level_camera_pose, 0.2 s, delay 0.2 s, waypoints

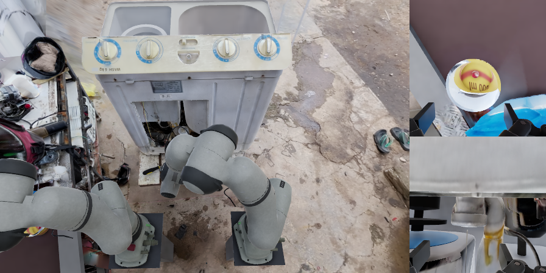R -122 1137 629, 9 25 96, -100 0 10, 88. L -835 1125 190, 3 100 6, -98 2 17, 88. Camera 1361, 0 87 49, 100 0 0
R470784407509525596400500510088 L291781297503600506402502517088

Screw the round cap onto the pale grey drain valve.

done
